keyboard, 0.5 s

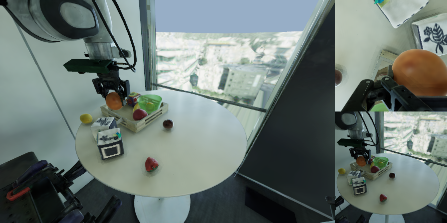R -209 214 433, 3 100 2, -98 2 21, 69. Camera 377, 2 50 87, 100 -3 0

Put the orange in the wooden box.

> a6 f8 w55 x40
